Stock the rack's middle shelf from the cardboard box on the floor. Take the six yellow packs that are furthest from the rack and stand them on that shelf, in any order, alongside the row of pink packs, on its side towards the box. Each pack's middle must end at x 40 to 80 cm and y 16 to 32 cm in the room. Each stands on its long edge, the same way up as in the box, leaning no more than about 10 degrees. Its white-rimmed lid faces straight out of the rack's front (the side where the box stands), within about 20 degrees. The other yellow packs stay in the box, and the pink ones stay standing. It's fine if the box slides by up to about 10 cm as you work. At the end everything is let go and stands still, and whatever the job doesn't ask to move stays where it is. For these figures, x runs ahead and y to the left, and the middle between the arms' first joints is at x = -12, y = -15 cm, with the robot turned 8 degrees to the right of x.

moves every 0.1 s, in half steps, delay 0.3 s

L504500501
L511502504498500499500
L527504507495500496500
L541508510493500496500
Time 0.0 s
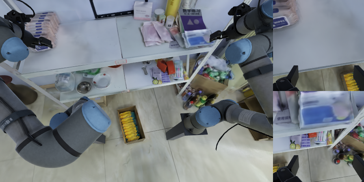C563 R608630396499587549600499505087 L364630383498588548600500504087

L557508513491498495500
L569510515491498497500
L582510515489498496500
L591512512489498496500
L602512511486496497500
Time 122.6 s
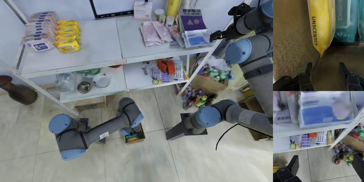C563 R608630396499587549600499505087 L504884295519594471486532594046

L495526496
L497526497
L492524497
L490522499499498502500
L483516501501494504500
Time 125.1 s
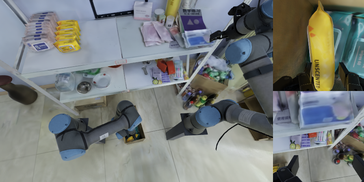C563 R608630396499587549600499505087 L485893296509598484456518588046

L481502494503496503500
L483502494
L487502495
L487500495499498502500
L489502496
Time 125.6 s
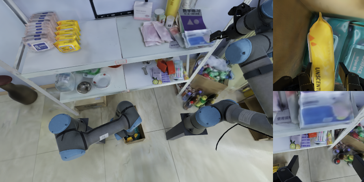C563 R608630396499587549600499505087 L481893295508599487453515587046

L491502497501498503460
L494502498502500501460
L497502497500500500460
L497500497500500500470
L497502497499500502473
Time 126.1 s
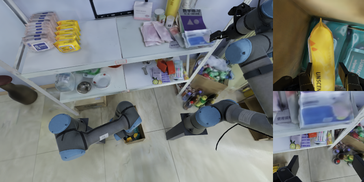C563 R608630396499587549600499505087 L479893295507599488451514586030

L497502497499500502473
L496500499500500500473
L498500499
hold
hold
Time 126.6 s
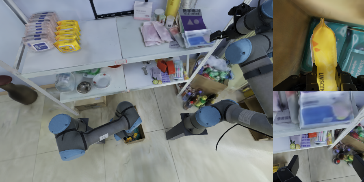C563 R608630396499587549600499505087 L479893295507599488451514586028

hold
L500492500
L500486500
L500476500
L504472501
L504478501
L504490501
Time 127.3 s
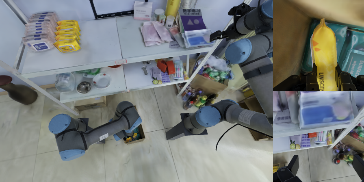C563 R608630396499587549600499505087 L478892295507599488451514586028

L504498501
L504498501
L504498501
L504498501
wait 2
L502484501
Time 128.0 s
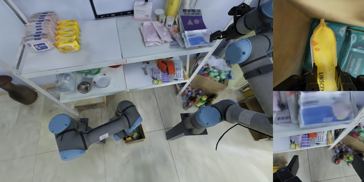C563 R608630396499587549600499505087 L479889295507599488451514586027

L505442504
L509388505
L508346503
L503334499
L496350494
L494396494
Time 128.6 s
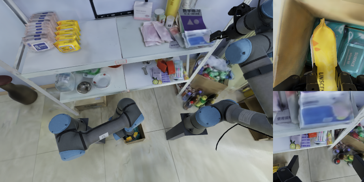C563 R608630396499587549600499505087 L480875295507599488451514586027

L497452497
L498488499
hold
hold
hold
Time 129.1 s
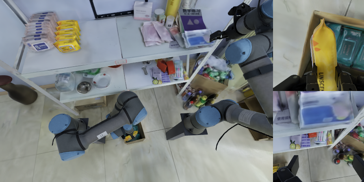C563 R608630396499587549600499505087 L479850294507599488451514586027

L503500503
L513494511
L530484525
L546472539500502500490
L560460552502504501490
L573448565502506501490
L582434576504506499490
L589420585504506499490
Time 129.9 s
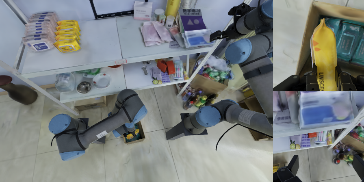C563 R608630396499587549600499505087 L486846300507599488452514587027

L591402592504506499490
L594382602504506501490
L591364605504506501490
L588344608504508501490
L578326607504508499490
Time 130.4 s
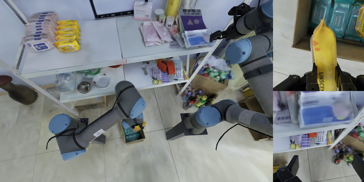C563 R608630396499587549600499505087 L506826320506599490457511589027

L568308605504510499490
L553294598504508499490
L538278593504510501490
L520266583504508501490
L501260570504510501490
